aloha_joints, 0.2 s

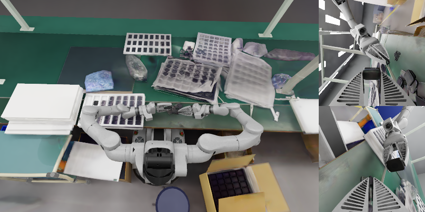R joints 0 -84 -119 -91 -8 59 9, 417 -167 107, 18 85 -49, 58 32 75, 7. L joints 8 53 125 -96 29 -26 43, 436 -81 153, 18 -98 -2, -17 -1 -99, 42. Camera -181 7 1311, 47 -1 -88, 1 -100 1
[0.135, 0.927, 2.186, -1.680, 0.502, -0.445, 0.748, 0.35, -0.002, -1.458, -2.075, -1.585, -0.136, 1.022, 0.149, 0.06]

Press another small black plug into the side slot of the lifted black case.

[0.135, 0.927, 2.186, -1.680, 0.502, -0.445, 0.748, 0.32, -0.112, -1.434, -2.002, -1.529, -0.407, 1.108, -0.230, 0.02]
